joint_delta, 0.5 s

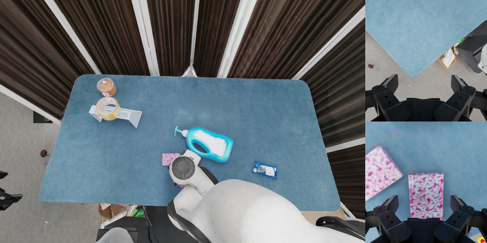R joints 22 11 14 -158 -13 169 33, 296 -10 26, 0 0 -100, -49 -87 0, 85. L joints 29 -41 17 -152 12 111 34, 221 501 315, 0 -1 -100, -65 -76 0, 85. Camera 240 -5 870, 36 1 -93, 5 -100 1

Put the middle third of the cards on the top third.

R506505491496474508512501
